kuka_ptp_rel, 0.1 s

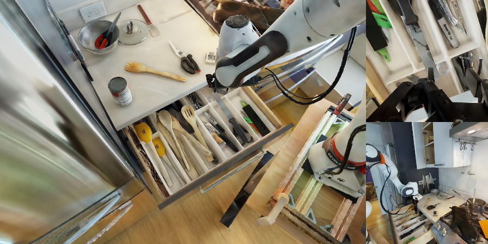R joints 33 15 -30 -141 19 154 31, 478 9 56, -1 1 -100, 70 71 0, 47. Camera 247 537 880, 28 -34 -90, -77 -63 0

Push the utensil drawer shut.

PTP_REL {A1 1.02, A2 -0.94, A3 0.29, A4 -1.55, A5 -1.02, A6 0.93, A7 1.13}
GRIP(6.4)
